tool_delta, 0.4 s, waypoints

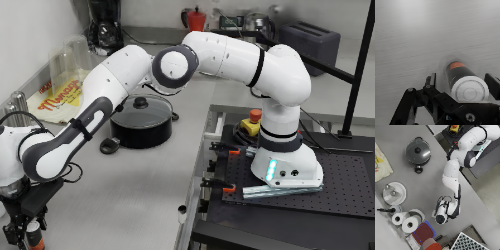R -421 905 850, 15 99 -5, -34 0 -94, 75. Camera 947, 0 53 85, 100 0 0

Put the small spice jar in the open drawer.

R501500498500501500460
